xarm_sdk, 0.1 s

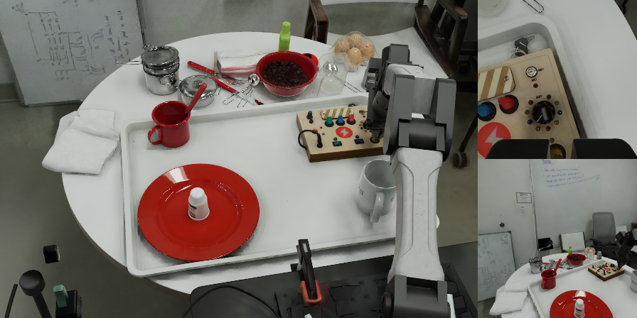R 556 -208 52, 45 -16 -88, -34 -94 0, 0. Camera -277 288 947, 67 -13 -73, -20 -98 0
arm.set_servo_cartesian([555.8, -207.6, 51.9, -179.9, -28.3, -20.2])
arm.set_gripper_position(0)

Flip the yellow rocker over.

arm.set_servo_cartesian([537.1, -205.0, 34.4, -179.5, -24.9, -20.8])
